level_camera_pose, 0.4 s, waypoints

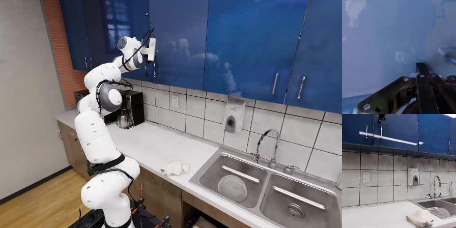R -124 86 1343, 42 26 87, -10 96 -24, 0. Camera 856, 0 37 93, 100 0 0
R469521586542526587490596476000

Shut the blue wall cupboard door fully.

R468518587543525586489597477000
